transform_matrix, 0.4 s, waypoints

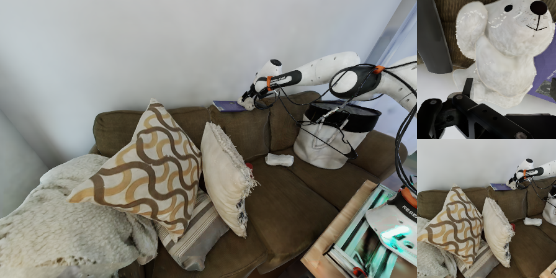R 915 -169 590, 56 -12 -82, -5 98 -17, 88. Camera 144 672 944, 69 -45 -56, -52 -85 6
matrix: -0.826 -0.052 0.561 0.915 -0.140 0.983 -0.116 -0.169 -0.545 -0.175 -0.820 0.590; gripper: 0.088

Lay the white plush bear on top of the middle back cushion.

matrix: -0.830 -0.050 0.555 0.859 -0.142 0.982 -0.123 -0.158 -0.539 -0.181 -0.822 0.676
